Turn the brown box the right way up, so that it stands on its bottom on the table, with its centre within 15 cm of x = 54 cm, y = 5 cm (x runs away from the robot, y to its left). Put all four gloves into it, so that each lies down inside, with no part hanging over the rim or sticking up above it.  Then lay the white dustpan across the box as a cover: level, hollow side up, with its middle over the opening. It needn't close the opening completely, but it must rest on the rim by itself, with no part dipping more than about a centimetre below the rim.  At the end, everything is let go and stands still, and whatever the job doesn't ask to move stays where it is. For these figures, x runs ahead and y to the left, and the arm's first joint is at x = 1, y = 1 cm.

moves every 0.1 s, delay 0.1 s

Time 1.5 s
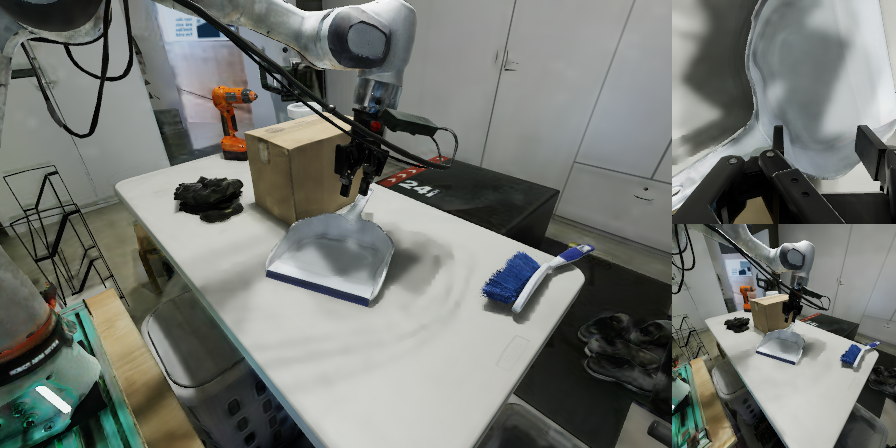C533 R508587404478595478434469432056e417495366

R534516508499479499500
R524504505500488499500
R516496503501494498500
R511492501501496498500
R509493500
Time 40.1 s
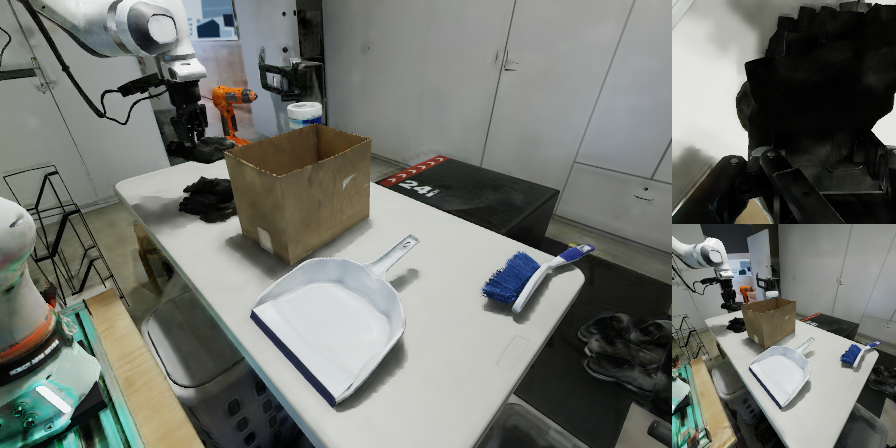C533 R408576454499600501507499600055e377474343

R499487496
R499487496
R499489496
R499492497
R499497498
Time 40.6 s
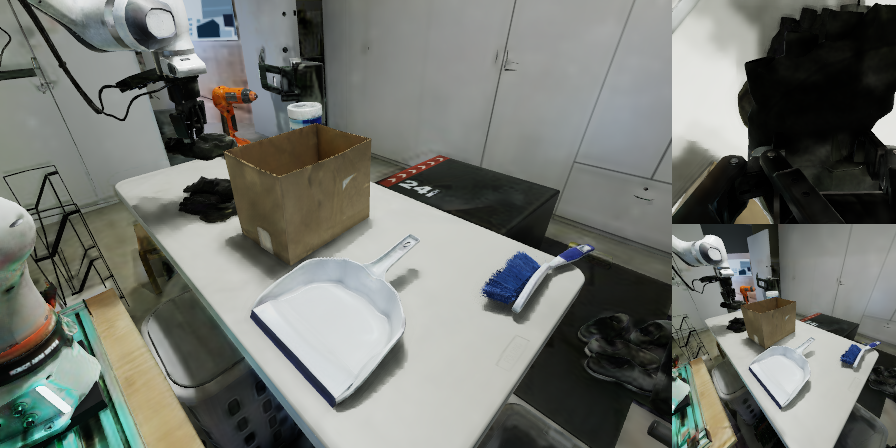C533 R408573453499600502505498600055e377474342

R498501499
R498504500
R499505500
R499504500
R500504500
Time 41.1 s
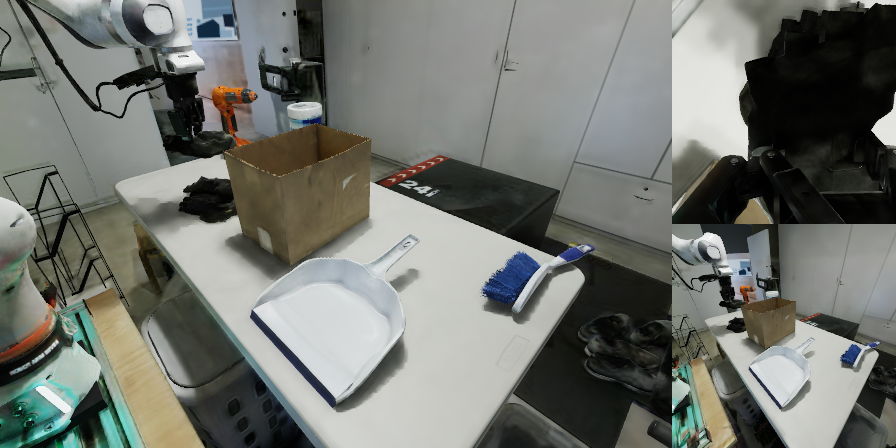C533 R408572453498600502505498600055e377473341

R501503501
R501502502
R501501502
R501501503
R501501503
R509494499500495501490
R518487496499490501490
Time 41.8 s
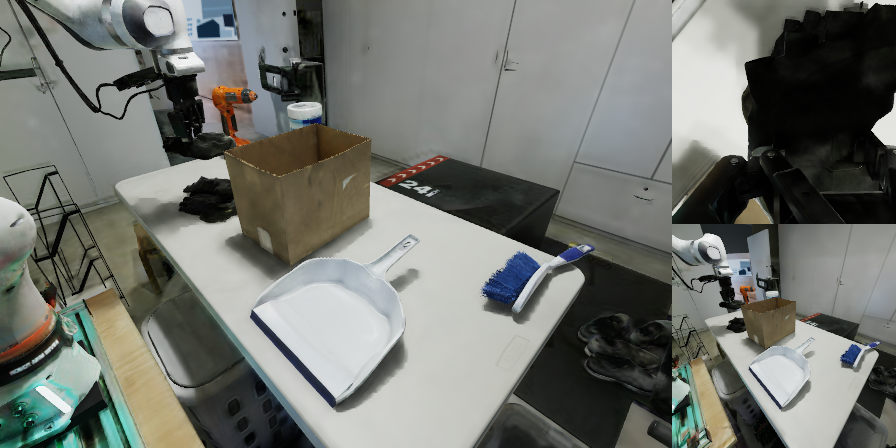C533 R408573452498600502505498600055e377473341

R538471488499478503490
R553457481497468504490
R565447475496462505490
R570442473496460506490
R572450473497463506490
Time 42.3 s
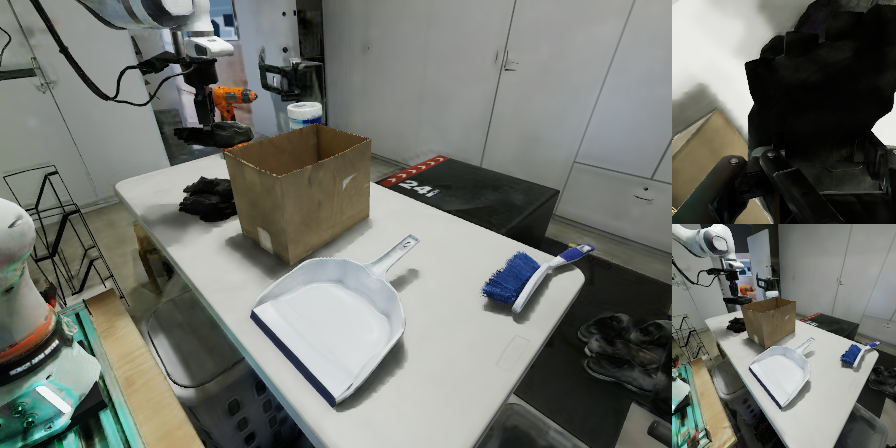C533 R424563446495600499474500596055e379474340

R574460474497466505490
R578477475496472504490
R581490475496478503490
R584498475496482503490
R586502474496484502490
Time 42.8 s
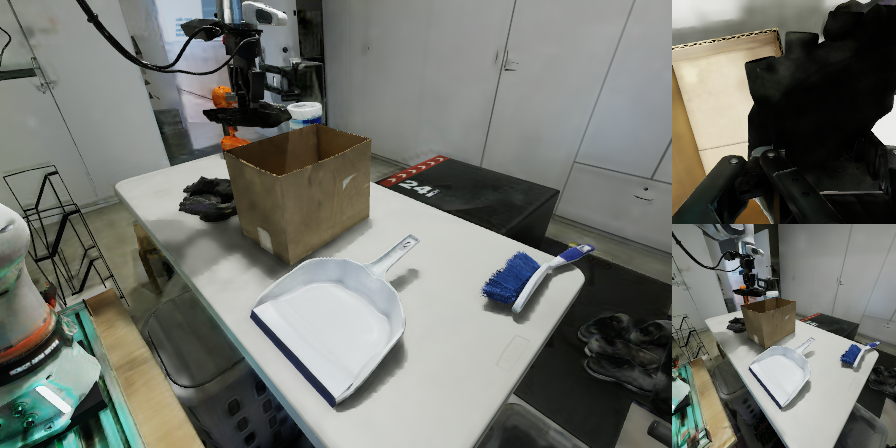C533 R452551435492600496440499580055e384475343

R579509476496486502490
R572515479496488502490
R548535488497491502490
R529552495497494502490
R513568502498496501490
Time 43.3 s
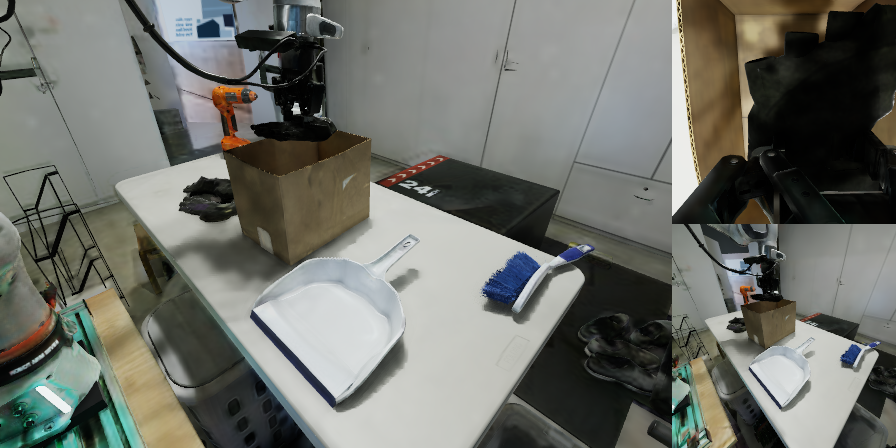C533 R478558425491599492430499571055e393478353

R505577504
R500582503
R497582501
R497575500
R497568500
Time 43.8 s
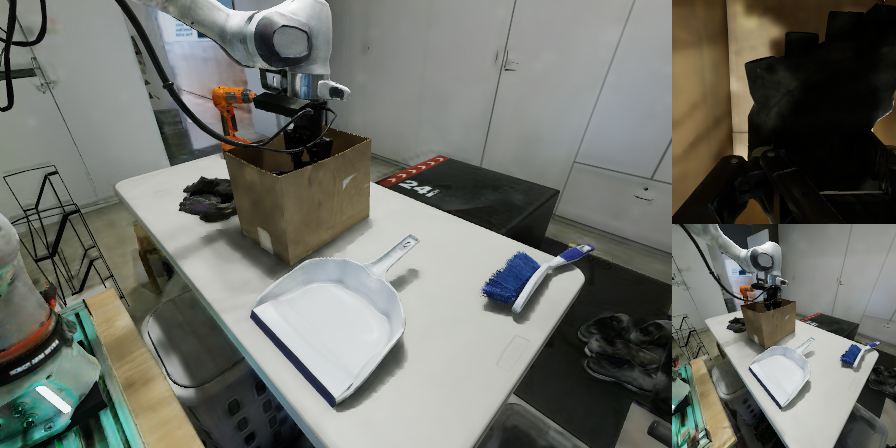C533 R479587426490599489428500570055e397483362

R499554500
R500543500
R502525500501499500534
R502511500502499500534
R502502501502499500534
